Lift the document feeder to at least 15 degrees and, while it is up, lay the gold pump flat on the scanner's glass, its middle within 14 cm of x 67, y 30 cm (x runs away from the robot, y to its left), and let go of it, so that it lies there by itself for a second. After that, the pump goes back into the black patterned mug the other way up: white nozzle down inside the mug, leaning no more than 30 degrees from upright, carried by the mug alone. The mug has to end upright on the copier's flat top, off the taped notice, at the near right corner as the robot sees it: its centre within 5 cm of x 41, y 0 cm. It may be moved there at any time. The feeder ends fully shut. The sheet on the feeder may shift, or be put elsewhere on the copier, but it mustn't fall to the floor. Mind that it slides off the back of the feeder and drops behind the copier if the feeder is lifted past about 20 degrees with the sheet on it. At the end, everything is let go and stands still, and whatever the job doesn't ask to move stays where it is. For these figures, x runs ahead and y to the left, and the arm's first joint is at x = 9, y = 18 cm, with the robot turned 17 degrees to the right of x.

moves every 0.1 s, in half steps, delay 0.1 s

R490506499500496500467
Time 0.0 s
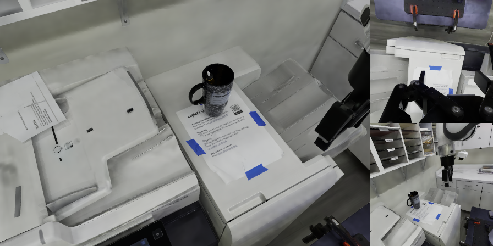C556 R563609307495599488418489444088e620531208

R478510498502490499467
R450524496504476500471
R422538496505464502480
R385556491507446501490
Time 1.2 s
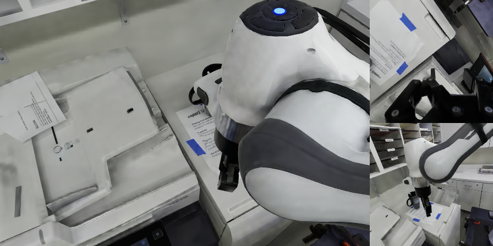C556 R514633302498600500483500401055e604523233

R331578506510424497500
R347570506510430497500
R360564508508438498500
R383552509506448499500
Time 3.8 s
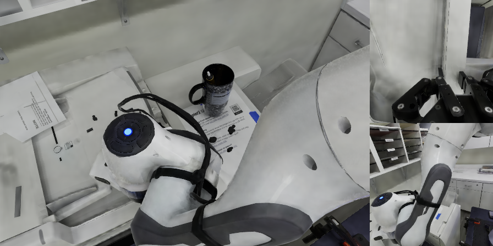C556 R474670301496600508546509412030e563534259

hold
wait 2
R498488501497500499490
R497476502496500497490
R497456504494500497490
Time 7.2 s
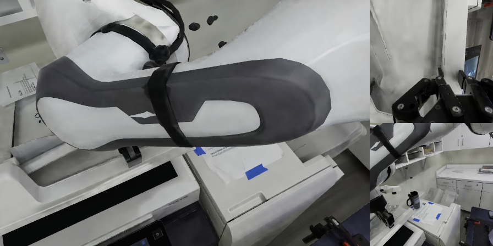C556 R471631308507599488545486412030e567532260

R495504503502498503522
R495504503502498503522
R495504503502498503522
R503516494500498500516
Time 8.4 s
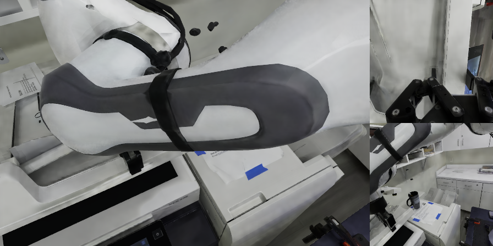C556 R470632308506599489546487412052e567532260

R500476504
R500462504
R502438508
R506420510
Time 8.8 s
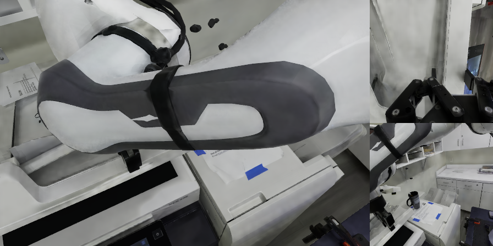C556 R469631309505599490546489412052e567532259

R523430521498504497500
R538448531498506497500
R572470558498512497500
R598482580498514497500
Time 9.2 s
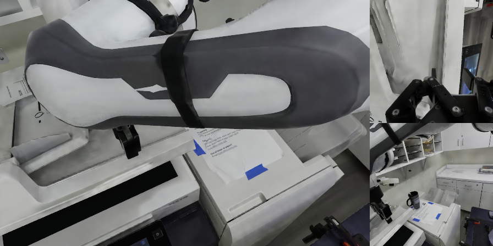C556 R470621311504600491545491411052e570531258

R625492604501518497500
R643496615501518497500
R641502620502520499486
R634508624503520501486
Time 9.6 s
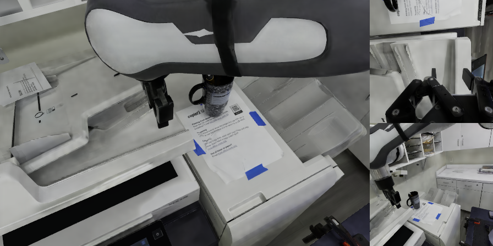C556 R484619327504600492537492408052e574529259

R615518635504520503489
R599528644504518503500
R583536655504518503500
R568542666504518503500
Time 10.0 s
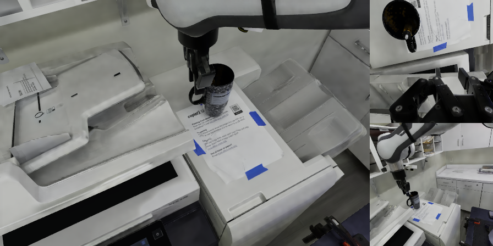C556 R506620351502600495526495403038e579529263

R549544665504516503500
R538542660502514503500
R525538638501512502500
R516532617499510503500
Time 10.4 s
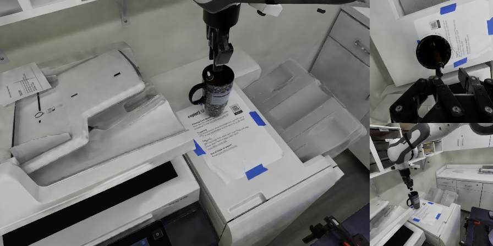C556 R517625373501600498517498401038e577534273

R504524585497508504500
R498516561497506504500
R500500500500500500500
hold
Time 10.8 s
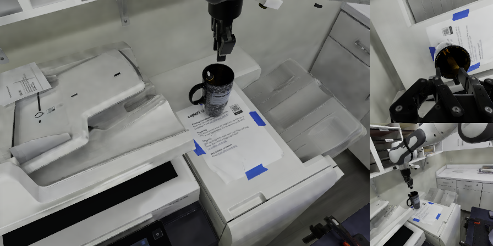C556 R520628383501600500515499401038e575538279

hold
R504500503
R506502499500494500500
R510502497500486500500
R516504488501466502500
R521506481499448503500
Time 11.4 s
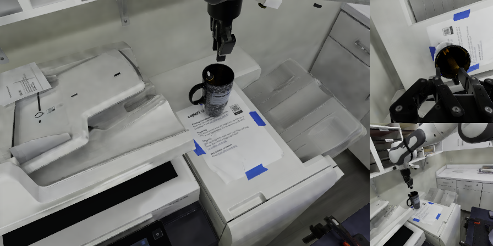C556 R520628383502600500519500402038e575538279

R530508472499434503500
R532510463499426503500
R533510461499422503500
R534510458500420504500
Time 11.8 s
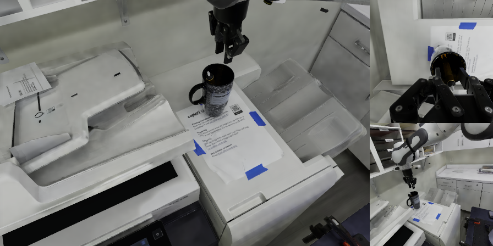C556 R523629381501600500549500413038e577536277

R531508457500422504500
R530508460500424504500
R525516463499438503500
R521524468499450503500
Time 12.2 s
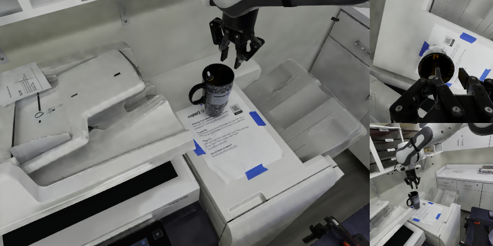C556 R527630377499600500579501438038e580533274

R514546476499468503500
R508562482499482503500
R506570485498490501500
R500574488498494501500
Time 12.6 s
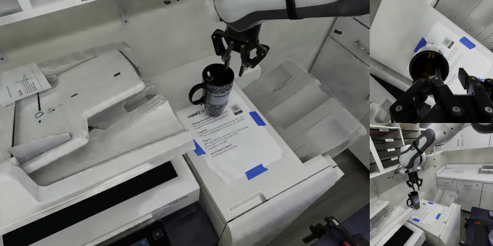C556 R530636375499600500588501452038e581533273

R499564494
R498552497
R499534498499498503462
R498518501499498503462
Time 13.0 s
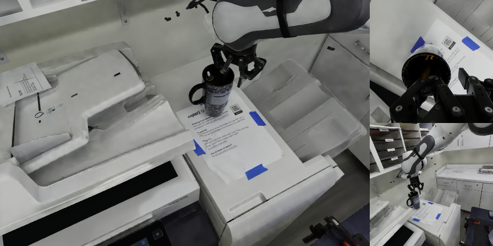C556 R530644374499600500588501453038e581534274

R499510498499498503465
R497506499498498501474
R498506497498500501484
R499506498498500501492
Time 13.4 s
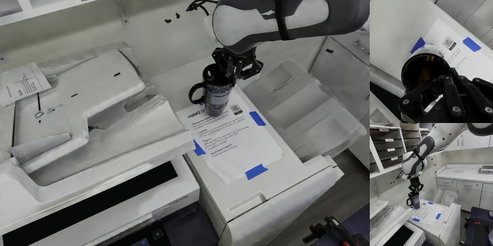C556 R529645374499600501589501453007e580534275

R501508497498500501493
R501508497498500501493
R501508497498500501493
R501508497
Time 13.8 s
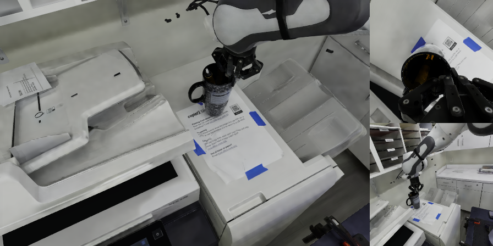C556 R529645374498600500589502453007e581534275

R501508497
R500508496
R500508496
R500508496
R500508496
R500508496
R500508496
R500508496
R500508496
R500508496
R500508496
R501492497
R501476497
R504462491498508501493
R506446483498518501493
R513444463497540499493
R519444444498560501493
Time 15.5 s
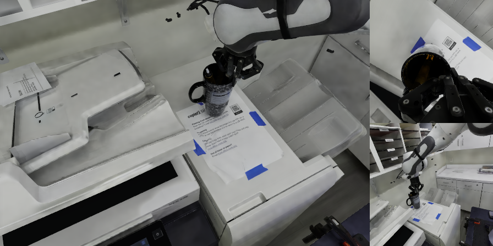C556 R530645374498600500587501451007e581534274

R522442428500578500493
R524442416503588501493
R523442411503594501493
R523444414505596502493
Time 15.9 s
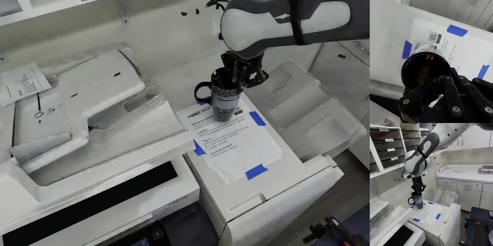C556 R533643365500600497565498424007e584530269

R522448421505598502493
R522450428508598502493
R518454435508598502493
R516456438508598502493
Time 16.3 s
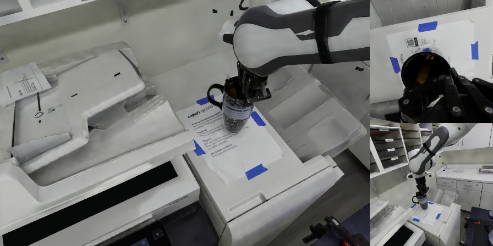C556 R537642353501600496523496403007e588526259

R516456443508596502493
R515456446510596501493
R515456450510596501493
R516458452510598501493
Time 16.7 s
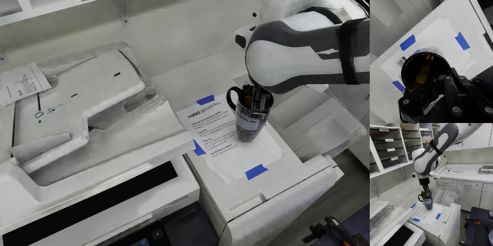C556 R541642344501600496476497403007e592524252

R519458457510598501493
R521458460510598501493
R524458466510598501493
R528458468510598501493
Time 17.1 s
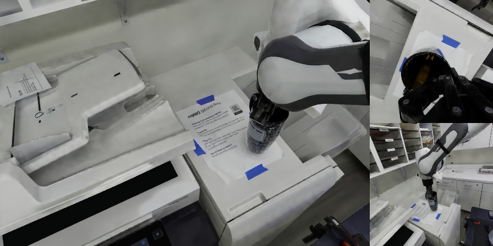C556 R544642337502600496435498424007e595523245

R532460471508598502493
R534462471508598502493
R535464473508596502493
R538464474510596501493
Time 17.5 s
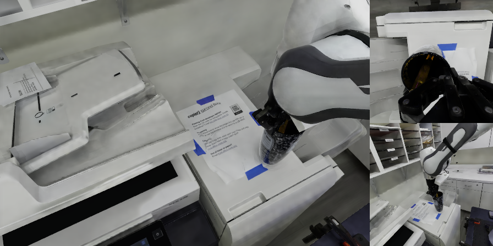C556 R549642332502600496407500462007e597522239

R535464476509590500493
R534464479507584501493
R525474484508568502493
R518482487508556502493
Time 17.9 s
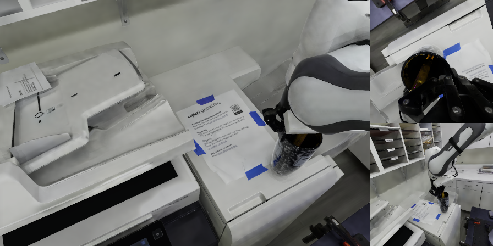C556 R555642328502600496400502503007e598522233

R509494495508538502493
R500504500508524502493
R495500503506514503493
R492494507505510502493
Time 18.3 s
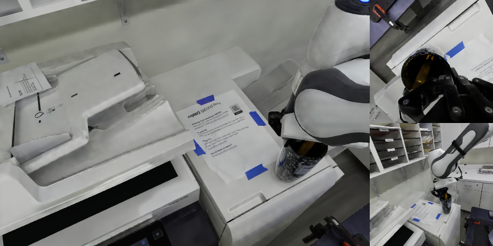C556 R557645326501600497402502519007e599522231

R494496506505508502493
R494500506505508502493
R494500506504508503493
R496498505504508503493
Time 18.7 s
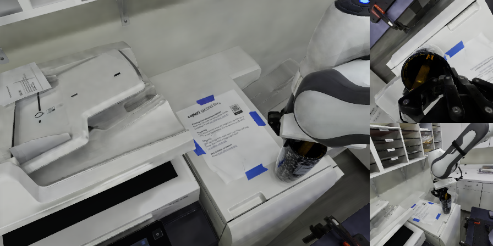C556 R557645326501600497402502520007e598522231

R496498505504508503522
R496498505504508503522
R496498505504508503521
R497494502503506501512
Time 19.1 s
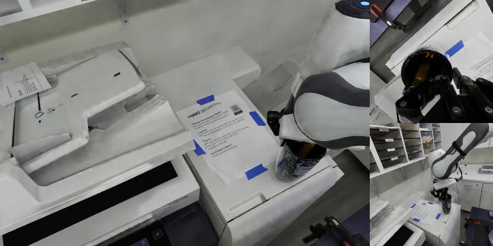C556 R557646327501600498402501522021e598522231

R497490502
R497490502
R497490499
R497492499
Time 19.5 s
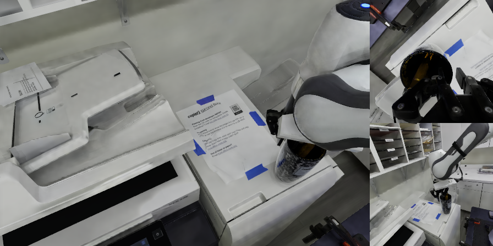C556 R557646327500600499403501524029e598522231

R498492501
R500494500
hold
hold
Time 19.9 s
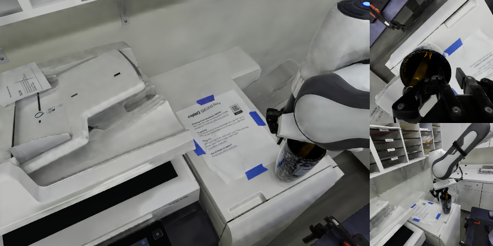C556 R557645327500600500403500524029e599523230

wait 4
R501486497
R499472498
R502444499
R503420501500502500500
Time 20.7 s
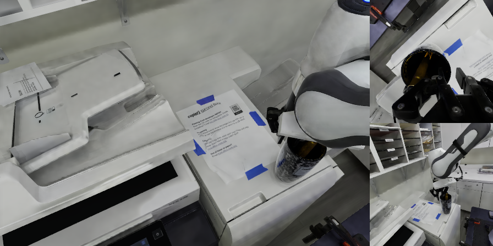C556 R557644327500600499403501524029e599523230

R514424497501514502500
R525436495503526501500
R542460490503542501500
R555476487503554501500
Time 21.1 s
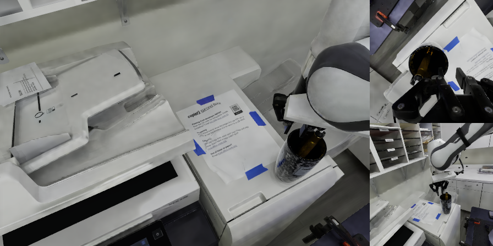C556 R558632327501600500405501531029e601523223

R555488487504552500500
R549496486504548500500
R538500486503536501500
R527502487503526501500
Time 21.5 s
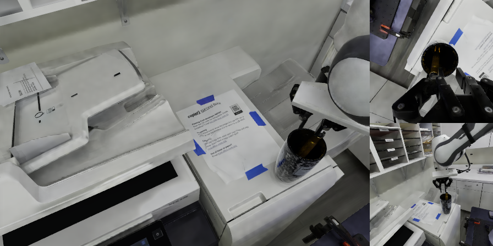C556 R565629326501600501415501553029e601525218

R516504488503516501500
R508506491503510501500
R505506493
R504506495
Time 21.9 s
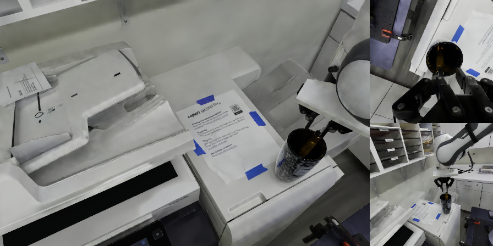C556 R567629325501600501420500560029e601525215

R504506495
R503506498
R502504499
hold
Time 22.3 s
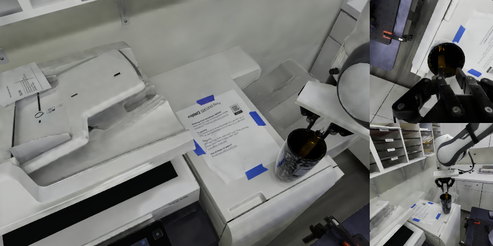C556 R568630324501600501421500561029e601526214

R498500505
R498500505
R498500505
hold
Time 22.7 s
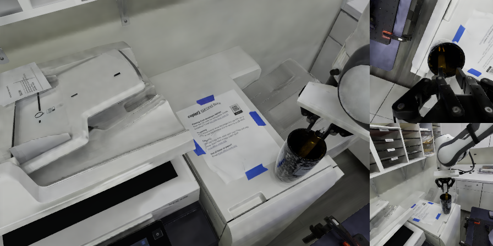C556 R568630324501600502421500561029e601526213

hold
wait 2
R500504500498508501500
R502508499498514501500
R501514497497532499500
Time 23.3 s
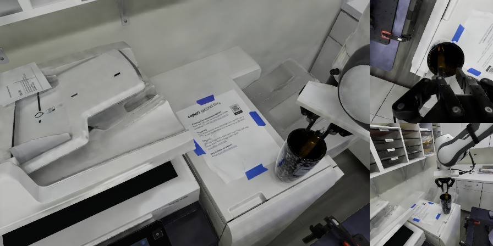C556 R568630324501600502422499563029e601526213

R501518497499544498500
R502526499499544498500
R504534503499538498500
R508548507497524499500
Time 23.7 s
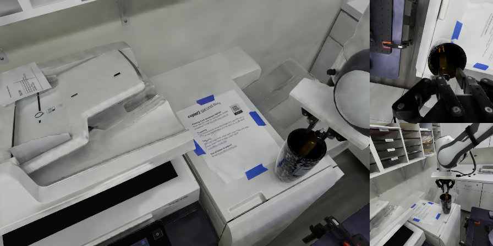C556 R568632324501600502436499576029e599526214

R510558510498514501500
R510562510498506501500
R508562509
R504552507497502499494
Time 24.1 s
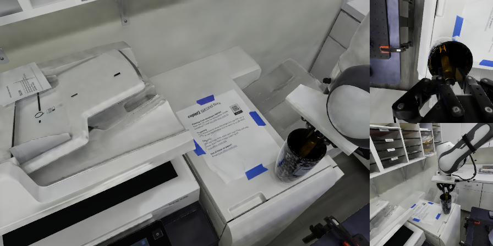C556 R570639325501600502442499581029e598525217

R501542506497502499494
R500530504497500499494
R499524503
R499516503
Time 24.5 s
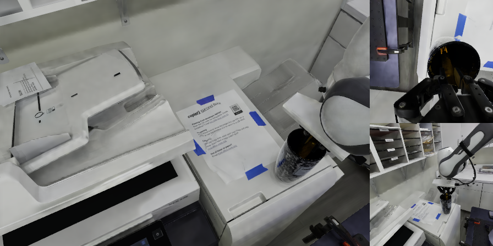C556 R571645325501600502442499582022e597524221

R499510503
R499506503
R499504503
R499504503499500498478
